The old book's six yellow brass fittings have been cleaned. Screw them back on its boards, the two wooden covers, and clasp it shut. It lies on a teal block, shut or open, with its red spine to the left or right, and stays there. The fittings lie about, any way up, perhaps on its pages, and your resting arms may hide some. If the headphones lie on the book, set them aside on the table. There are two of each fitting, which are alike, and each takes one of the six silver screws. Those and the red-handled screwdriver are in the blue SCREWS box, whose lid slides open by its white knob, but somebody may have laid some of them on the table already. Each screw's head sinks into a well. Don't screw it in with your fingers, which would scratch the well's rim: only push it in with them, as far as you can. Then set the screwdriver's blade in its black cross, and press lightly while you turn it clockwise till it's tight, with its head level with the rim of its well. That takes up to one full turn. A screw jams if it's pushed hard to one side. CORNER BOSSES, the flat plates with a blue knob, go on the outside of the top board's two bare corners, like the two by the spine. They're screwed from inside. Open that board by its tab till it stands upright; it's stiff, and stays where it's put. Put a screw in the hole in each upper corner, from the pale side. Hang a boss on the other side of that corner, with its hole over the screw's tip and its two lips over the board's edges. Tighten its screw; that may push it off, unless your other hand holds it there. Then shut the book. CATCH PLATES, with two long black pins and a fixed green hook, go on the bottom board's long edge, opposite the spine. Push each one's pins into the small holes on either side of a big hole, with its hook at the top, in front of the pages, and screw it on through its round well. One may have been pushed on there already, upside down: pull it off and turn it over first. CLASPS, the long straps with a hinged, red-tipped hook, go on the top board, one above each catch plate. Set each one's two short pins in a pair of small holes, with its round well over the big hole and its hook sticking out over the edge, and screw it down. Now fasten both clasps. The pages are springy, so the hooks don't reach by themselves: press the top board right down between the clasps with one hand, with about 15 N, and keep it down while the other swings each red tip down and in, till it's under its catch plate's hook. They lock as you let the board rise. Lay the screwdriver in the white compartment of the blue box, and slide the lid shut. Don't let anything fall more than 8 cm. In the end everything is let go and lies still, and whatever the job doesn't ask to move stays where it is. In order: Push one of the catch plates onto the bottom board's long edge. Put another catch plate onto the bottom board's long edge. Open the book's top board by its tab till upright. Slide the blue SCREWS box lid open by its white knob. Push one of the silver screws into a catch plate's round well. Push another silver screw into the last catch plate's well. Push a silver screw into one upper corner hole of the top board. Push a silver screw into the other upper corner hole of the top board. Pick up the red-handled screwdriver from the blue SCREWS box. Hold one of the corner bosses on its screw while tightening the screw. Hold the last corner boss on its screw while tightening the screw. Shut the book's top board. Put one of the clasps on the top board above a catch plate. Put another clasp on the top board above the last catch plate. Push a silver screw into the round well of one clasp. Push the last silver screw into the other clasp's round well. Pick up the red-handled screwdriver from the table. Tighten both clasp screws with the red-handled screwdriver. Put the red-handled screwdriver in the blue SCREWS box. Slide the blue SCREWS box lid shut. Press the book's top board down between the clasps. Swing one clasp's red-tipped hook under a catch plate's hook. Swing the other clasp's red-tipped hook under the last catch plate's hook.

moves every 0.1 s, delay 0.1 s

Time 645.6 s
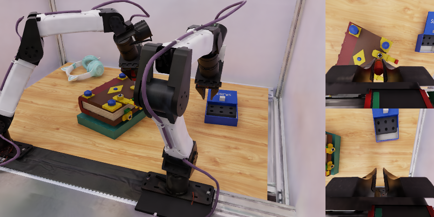C531 R538612454519581555595498470020 L476613494516580558598493482021

L504490504501499495490
L502494504501499497490
L500498504
L499499503
L498500503
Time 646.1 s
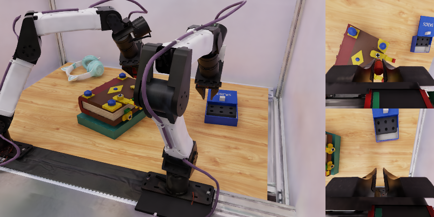C531 R538612454519581555595498470020 L477611494520578559598489482021

L498500503
L498500503
L498500502
L499500502
L499500502
L499500502
L499500502
L499500502
L499500502
L499500502
L499500502
L499500502
L499500502
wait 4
L501497498500500500490
L503494495499501500490
L502495498
L501497501500500501490
L499504500
L502508493498502503490
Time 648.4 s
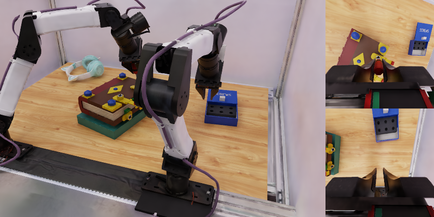C531 R538612454519581555595498470020 L476608499519577562598487486021

L504507488498504503490
L504507487497504502490
L504508487497505502490
L504508486496505502490
L503509485496505503490
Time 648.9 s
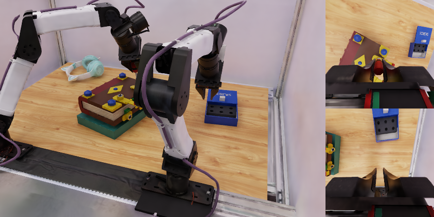C531 R538612454519581555595498470020 L476607500519576563598486487021

L503510483496505504490
L503511482496505504490
L503511482496505504490
L502512485496505504490
L501512486496505504490
L501512486496505504490
L502511486496505503490
L503510485496504503490
L503508487496504502490
